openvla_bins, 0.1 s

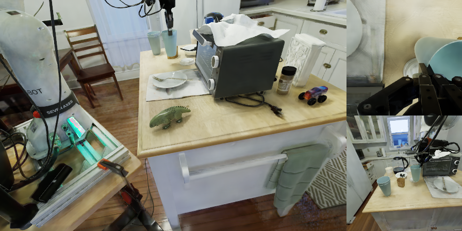R -16 -433 881, 8 71 69, -18 -67 72, 2. Camera 396, -11 -78 -62

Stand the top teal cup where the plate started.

129 133 130 128 128 128 0
